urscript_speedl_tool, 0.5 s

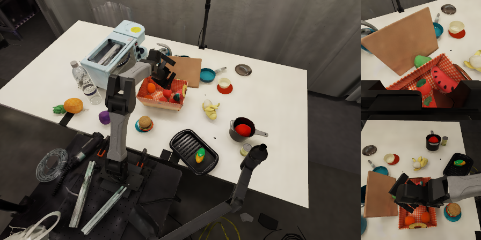R -92 821 760, 43 79 43, 71 0 -70, 68. Camera 918, 0 84 54, 100 0 0

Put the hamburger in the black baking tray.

speedl(in_tool([-0.055, 0.037, -0.138, 0.14, -0.23, -0.20]), a=5)
rq_move(2)
